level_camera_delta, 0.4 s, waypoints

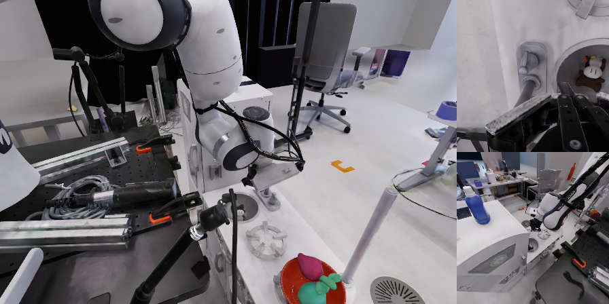R 115 586 650, 14 96 25, -90 22 -36, 0. Camera 701, 0 55 83, 100 0 0

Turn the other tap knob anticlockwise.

R535556510500505491499
